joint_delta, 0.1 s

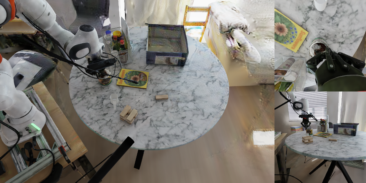R joints -14 6 17 -150 -2 157 -74, 430 25 66, 0 1 -100, -98 21 1, 9. Camera 131 -729 942, 38 47 -80, 78 -63 0

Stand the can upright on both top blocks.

R500500500502500500500491
